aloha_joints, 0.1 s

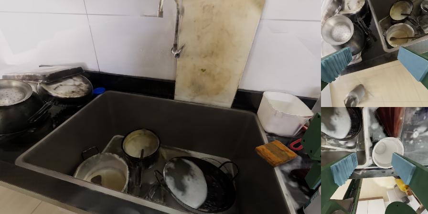R joints 66 52 -34 -118 138 86 77, 303 -349 468, -2 -8 -100, -27 -96 8, 65. L joints -23 34 -47 -125 -108 124 -33, 419 466 553, 55 0 -83, -52 -78 -34, 86. Torso joints 539. Base. Camera 136 -2 760, 83 -1 -56, 0 -100 1
[-0.393, 0.587, -0.818, -2.177, -1.890, 2.160, -0.572, 1.00, 1.147, 0.916, -0.596, -2.068, 2.401, 1.504, 1.345, 0.76, 0.539, 0.000, 0.000, 0.000]

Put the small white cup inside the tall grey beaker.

[-0.393, 0.587, -0.818, -2.177, -1.890, 2.160, -0.572, 1.00, 1.132, 0.916, -0.606, -2.087, 2.383, 1.475, 1.354, 0.53, 0.539, 0.000, 0.000, -0.001]
